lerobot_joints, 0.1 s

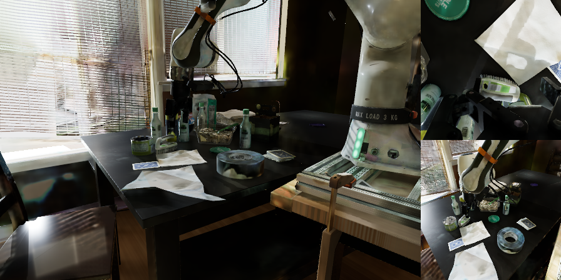R joints 18 32 -2 -113 3 151 -5, 613 174 118, 9 3 -100, -34 94 0, 87. Camera -184 778 309, 70 -67 -24, -70 -72 0
{"j1.pos": 18.0, "j2.pos": 32.2, "j3.pos": -2.3, "j4.pos": -113.2, "j5.pos": 3.1, "j6.pos": 150.7, "j7.pos": -5.3, "grip.pos": 99}

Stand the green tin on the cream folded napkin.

{"j1.pos": 17.3, "j2.pos": 40.9, "j3.pos": -0.1, "j4.pos": -98.1, "j5.pos": 2.2, "j6.pos": 143.3, "j7.pos": -11.2, "grip.pos": 100}
